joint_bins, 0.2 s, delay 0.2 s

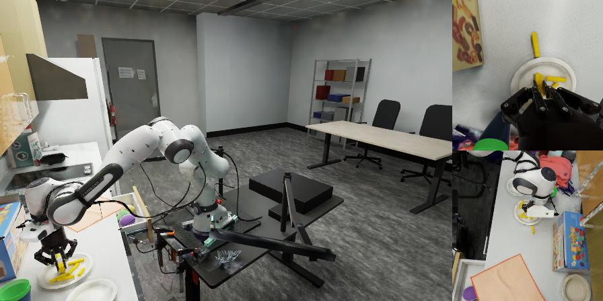R joints 36 40 -44 -99 33 124 -104, 654 -17 20, -3 0 -100, -99 13 3, 18. Camera 701 971 716, -63 -72 -30, -75 66 0

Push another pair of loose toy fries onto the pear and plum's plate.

127 127 129 128 127 128 129 0
